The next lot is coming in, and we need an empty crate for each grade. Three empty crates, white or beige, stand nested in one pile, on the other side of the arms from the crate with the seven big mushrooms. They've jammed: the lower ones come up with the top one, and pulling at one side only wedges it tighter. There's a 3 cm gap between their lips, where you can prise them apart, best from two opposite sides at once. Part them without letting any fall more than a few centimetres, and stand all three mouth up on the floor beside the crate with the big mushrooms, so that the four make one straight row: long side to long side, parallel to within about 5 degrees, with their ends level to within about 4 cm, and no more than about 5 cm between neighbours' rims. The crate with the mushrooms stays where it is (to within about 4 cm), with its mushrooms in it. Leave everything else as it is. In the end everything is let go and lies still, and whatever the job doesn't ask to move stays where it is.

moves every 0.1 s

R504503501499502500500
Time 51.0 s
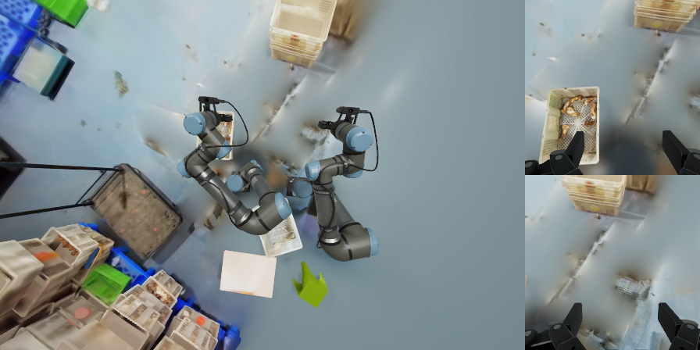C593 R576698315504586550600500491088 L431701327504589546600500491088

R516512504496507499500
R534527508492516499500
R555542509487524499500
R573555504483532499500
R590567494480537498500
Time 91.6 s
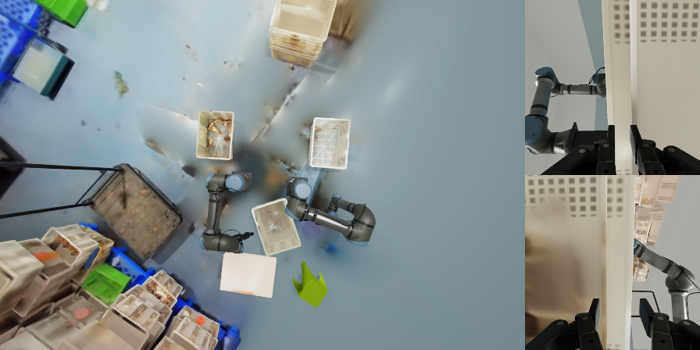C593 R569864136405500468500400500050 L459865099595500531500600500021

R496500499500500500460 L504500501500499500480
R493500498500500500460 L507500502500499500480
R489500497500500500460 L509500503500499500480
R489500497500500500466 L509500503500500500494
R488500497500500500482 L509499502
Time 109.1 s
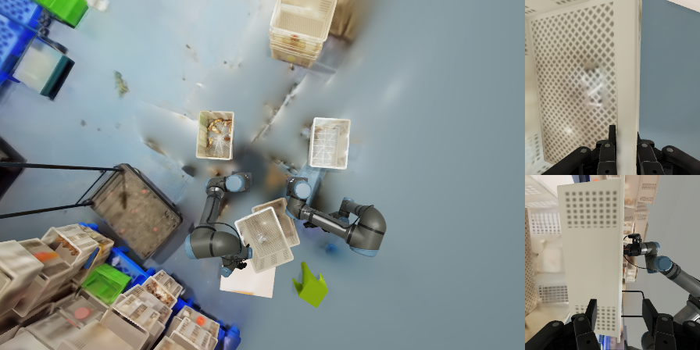C593 R571819137405500468500400500057 L446827089537592515415540466018

L385494508500523500490
L377493518500525500490
L372493530500526500490
L370492543500527500490
L370493556501529500490
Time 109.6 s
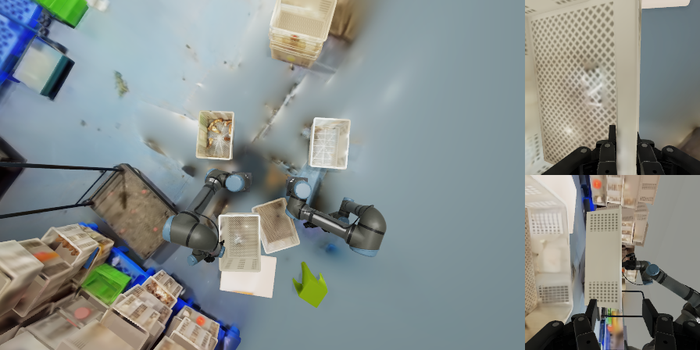C593 R571819137405500468500400500057 L390823101540592499408540502018

L373492570501530500490
L378492583500530500490
L387492595500530500490
L397493605500530500490
L409493612500530500490
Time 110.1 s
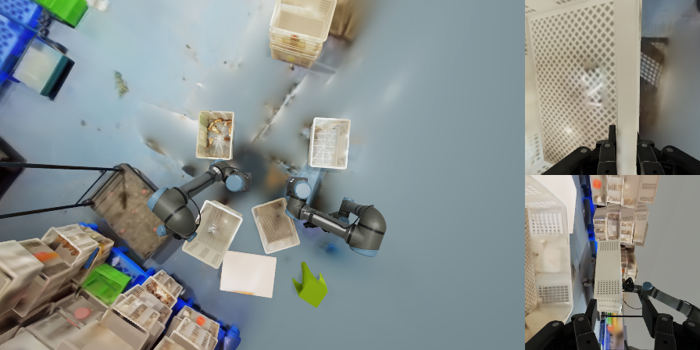C593 R571819137405500468500400500057 L338819140535592481420540544018

L422493618500529500490
L436493620500528500490
L449493621500527500490
L462494618500526500490
L474494613500524500490
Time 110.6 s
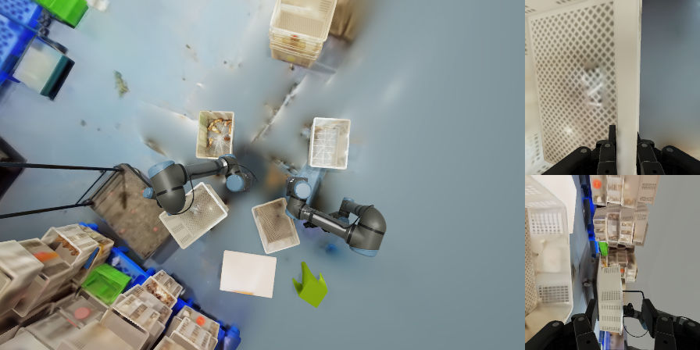C593 R571819137405500468500400500057 L311816194523592468446540574018

L484495605501522500490
L492495595500520500490
L498496584500518499490
L503497572500515499490
L505498557500512500490
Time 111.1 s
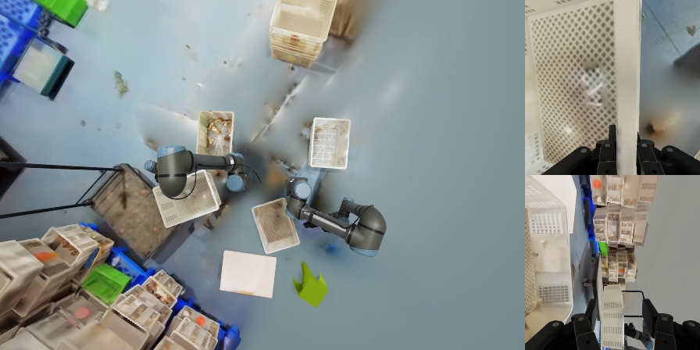C593 R571819137405500468500400500057 L308814233514592462469540586018

L504498541500509500490
L504500525500506500490
L502500511
L501500503
hold
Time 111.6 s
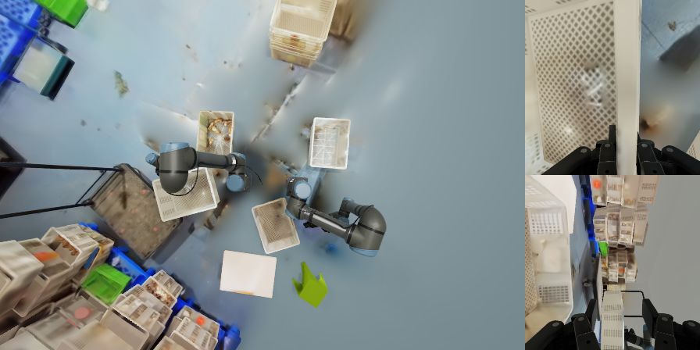C593 R571819137405500468500400500057 L309813241511592462475540588018

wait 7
L500501504
L502501513500502500490
L505501528500506500490
L509501543500510500490
L513501557500513500490
L519501569500515500490
